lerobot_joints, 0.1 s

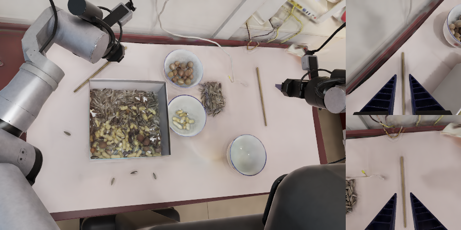R joints -15 -53 -5 -95 -51 74 -84, 436 -443 116, 50 0 -86, 0 -100 0, 28. L joints -53 40 -35 -74 62 60 105, 542 124 110, 40 -40 -82, -71 -71 0, 26. Camera 150 201 862, 22 -30 -93, -7 -95 29
{"right_j1.pos": -14.5, "right_j2.pos": -53.0, "right_j3.pos": -5.1, "right_j4.pos": -95.3, "right_j5.pos": -50.6, "right_j6.pos": 73.7, "right_j7.pos": -84.5, "right_grip.pos": 27, "left_j1.pos": -52.5, "left_j2.pos": 39.9, "left_j3.pos": -35.2, "left_j4.pos": -73.5, "left_j5.pos": 62.4, "left_j6.pos": 60.1, "left_j7.pos": 105.1, "left_grip.pos": 25}

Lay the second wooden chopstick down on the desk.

{"done": true}
